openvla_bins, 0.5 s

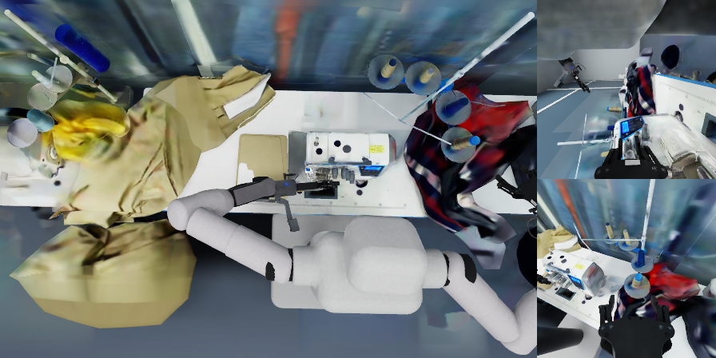R 688 -12 989, -29 -67 69, 94 -34 6, 70. L 231 20 1226, 100 -7 6, -5 16 99, 24. Camera 1416, 0 -15 -99

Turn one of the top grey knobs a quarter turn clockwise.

128 128 128 128 128 128 255 128 127 128 128 128 129 87
